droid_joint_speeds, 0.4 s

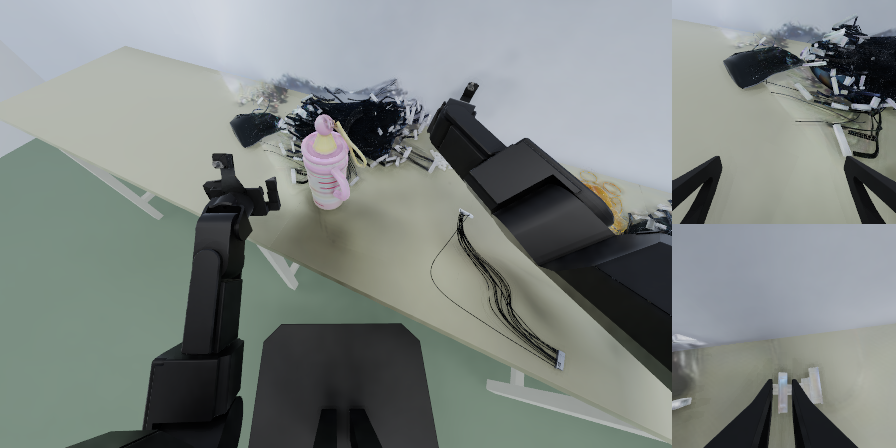R joints -51 16 41 -51 -41 -51 46, 775 -316 23, 57 -37 -74, -55 -84 0, 15. L joints -2 -4 0 112 6 1 -40, 558 218 61, 94 -1 -34, -1 -100 3, 99. Torso joints 115. Base. Camera 218 24 446, 50 0 -86, -1 -100 0

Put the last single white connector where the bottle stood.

[0.00, 0.20, 0.03, -0.31, 0.05, -0.25, 0.34, 0.50, 0.00, 0.00, 0.00, 0.00, 0.00, 0.00, 0.00, 0.01, 0.000, 0.000, 0.000, 0.000]
